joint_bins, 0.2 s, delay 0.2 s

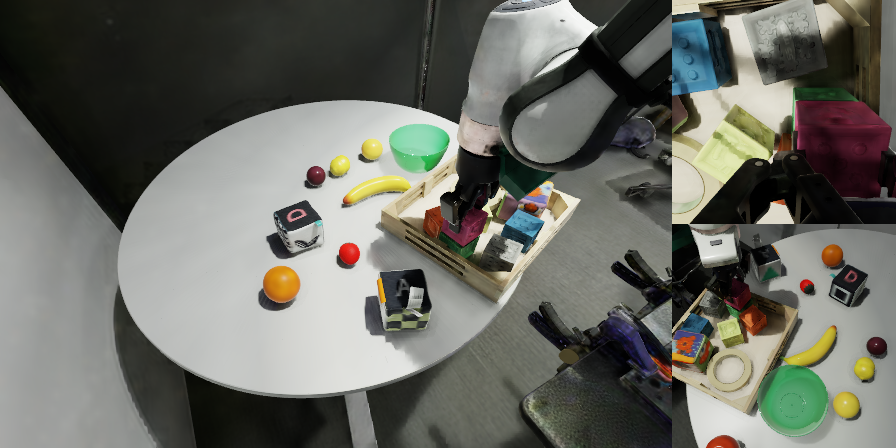R joints 14 15 4 -140 -2 156 13, 458 159 97, 0 0 -100, -15 99 0, 48. Camera 164 528 547, 65 -25 -72, -44 -89 -9

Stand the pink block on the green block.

128 128 128 128 128 128 128 22
